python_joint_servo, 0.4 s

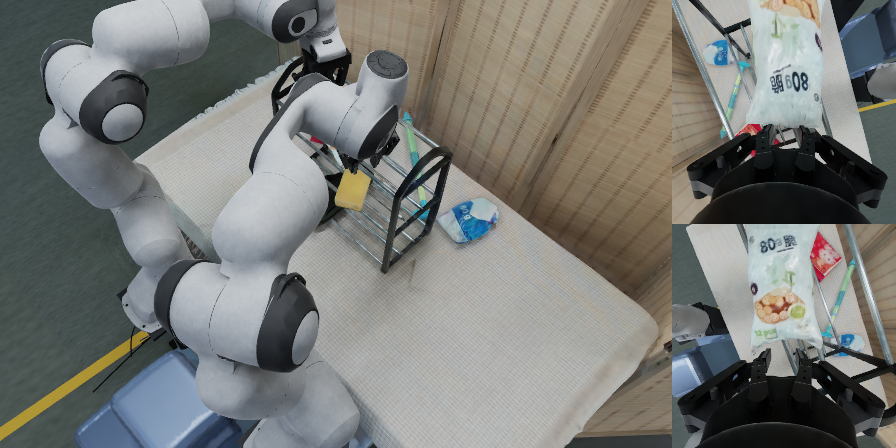R joints -4 -22 29 -128 19 114 -98, 414 -1 372, 6 16 -99, 93 -36 0, 40. L joints -17 -10 15 -119 -4 106 65, 494 215 360, -4 -11 -99, -93 36 0, 40. Camera -145 -490 1299, 37 38 -85, 72 -70 0
right.servo_j([-0.072, -0.386, 0.501, -2.236, 0.333, 1.994, -1.702])
right.gripper.move(0.040)
left.servo_j([-0.296, -0.179, 0.262, -2.071, -0.072, 1.857, 1.128])
left.gripper.move(0.040)

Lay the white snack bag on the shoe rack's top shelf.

right.servo_j([-0.077, -0.435, 0.448, -2.138, 0.324, 1.841, -1.716])
left.servo_j([-0.289, -0.174, 0.282, -1.913, -0.065, 1.707, 1.142])
